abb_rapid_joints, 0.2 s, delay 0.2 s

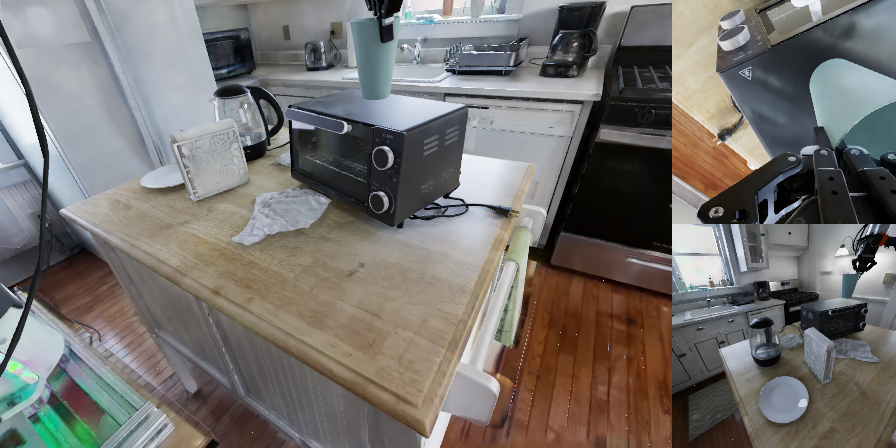R joints -9 15 -24 -89 13 115 6, 614 -318 351, 23 -1 -97, 63 76 14, 4. Camera 30 -583 391, 69 47 -55, 52 -85 -8
MoveAbsJ [-8.7,15.1,-23.7,-89.4,13.1,114.5,5.9], vmax, fine, tool0;
g_MoveTo 4.3;

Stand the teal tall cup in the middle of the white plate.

MoveAbsJ [-3.2,5.9,-22.0,-101.1,6.7,119.6,13.5], vmax, fine, tool0;
g_MoveTo 0.1;
